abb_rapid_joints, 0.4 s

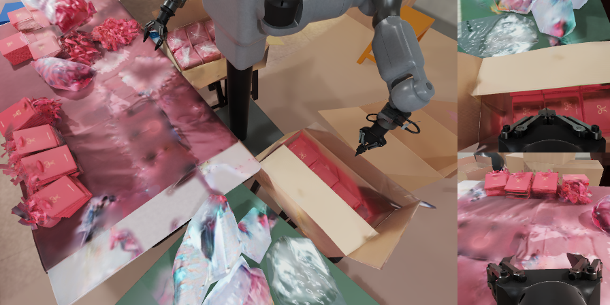R joints 45 -62 -107 138 40 -19 -17, 301 -337 492, 80 20 -56, 24 -97 0, 89. L joints 146 -73 -107 -100 -16 21 62, -102 654 466, 28 12 -95, 3 -99 -11, 0. Camera 502 707 1284, -22 -37 -90, -83 55 -2
T_ROB_R: MoveAbsJ [44.7,-62.5,-106.8,137.6,40.5,-18.9,-16.7], vmax, fine, tool0;
T_ROB_R: g_MoveTo 89.4;
T_ROB_L: MoveAbsJ [146.3,-73.3,-107.5,-99.6,-15.7,20.8,62.5], vmax, fine, tool0;
T_ROB_L: g_MoveTo 0.0;

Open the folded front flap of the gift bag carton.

T_ROB_L: MoveAbsJ [138.3,-69.9,-102.0,-88.9,-15.0,14.9,58.8], vmax, fine, tool0;
